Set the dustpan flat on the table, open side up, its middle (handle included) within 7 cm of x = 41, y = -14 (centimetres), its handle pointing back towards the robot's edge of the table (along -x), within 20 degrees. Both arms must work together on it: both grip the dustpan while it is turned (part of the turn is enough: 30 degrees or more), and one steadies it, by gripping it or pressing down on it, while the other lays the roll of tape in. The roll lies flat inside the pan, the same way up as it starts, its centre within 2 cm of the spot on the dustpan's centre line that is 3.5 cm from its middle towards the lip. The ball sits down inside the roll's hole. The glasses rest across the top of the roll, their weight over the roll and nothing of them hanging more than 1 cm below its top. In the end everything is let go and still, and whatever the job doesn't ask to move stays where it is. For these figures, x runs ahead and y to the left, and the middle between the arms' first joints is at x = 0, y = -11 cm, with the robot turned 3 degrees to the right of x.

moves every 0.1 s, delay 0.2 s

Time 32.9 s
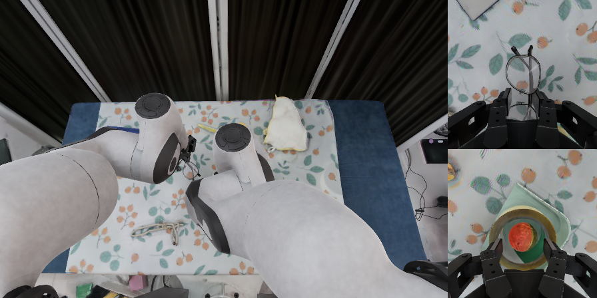C567 R503699306500600500550500414062e533555227 L464694321500600500567500575030e442556234

R509470500 L507500498
R517468501 L513500495
R518476500 L514500494
R523485500 L516500493
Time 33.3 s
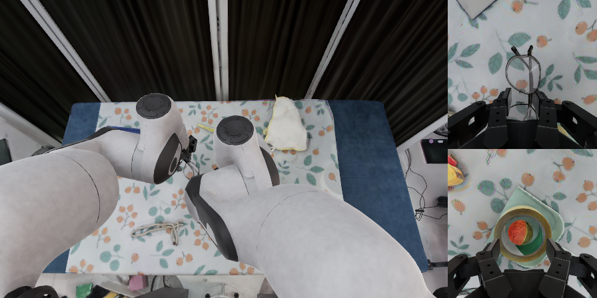C567 R507689306500600500550500413062e537552222 L467694320500600499567500575029e443556234

R530492501 L519500492
R538493502 L525500489
R522493501 L515500493
R519496500 L514500494
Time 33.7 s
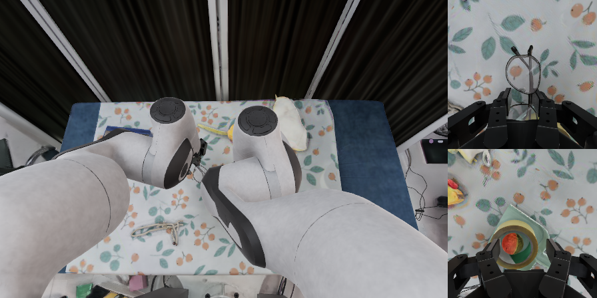C567 R519684307500600500550500413062e542550217 L475694317500600499567500574029e444556233

R525499501 L520500492
R539498502 L531500487
R525497501 L520500492
R520497500 L514501495
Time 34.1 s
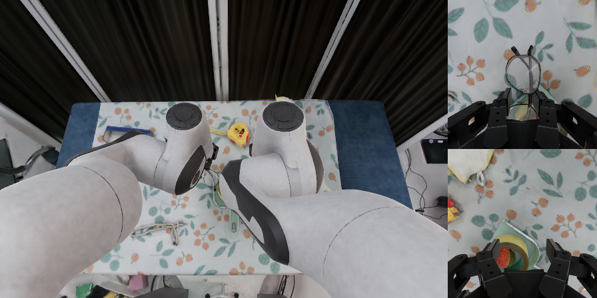C567 R530682308500600500550500413062e545549215 L485693313500600499567500574029e446556232

R525498501 L518501494
R539497502 L531502488
R525497501 L521502492
R519498500 L512503496
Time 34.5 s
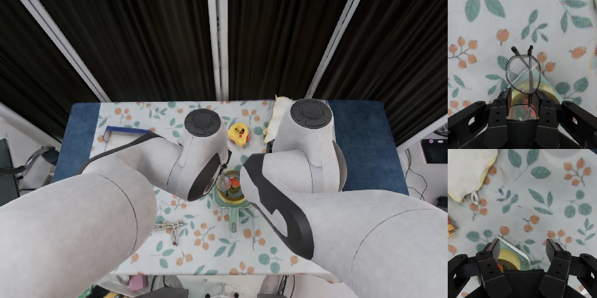C567 R542681309500600500550500413062e548549214 L494693309500600499567500574029e449556231

R525498501 L513503496
R539497502 L523504491
R525497502 L517504494
R515498502 L505506499
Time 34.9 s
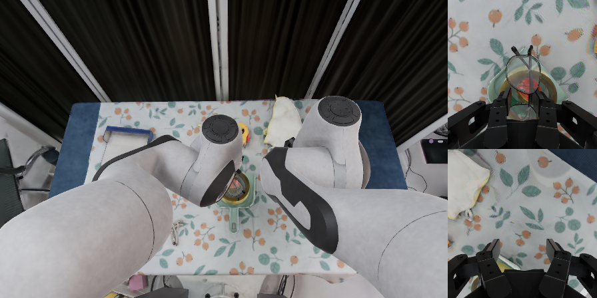C567 R553680309500600500550500413062e550549214 L501694306500600499567500574029e451557230

R516498501 L499507502
R524498501 L502509500
R520498501 L504508499
R511499502 L503505500
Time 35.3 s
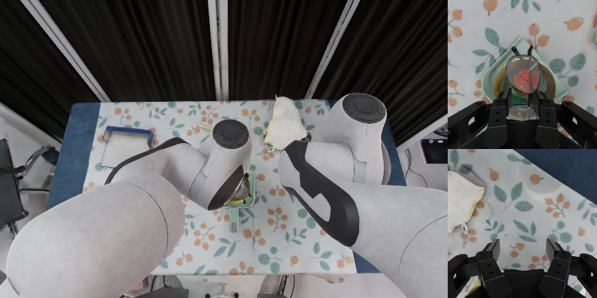C567 R561679310500600500550500413062e552549214 L503697305500600499567501575029e453558231

R510500502 L502502501
R510500501 L501501501
R508500501
R506499501
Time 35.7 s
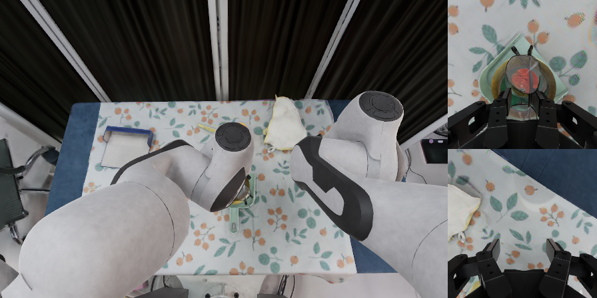C567 R566679310500600500550500414062e552549215 L503697305500600499567501575029e454559232

R507499501
R508499501
R505500501
R502500501
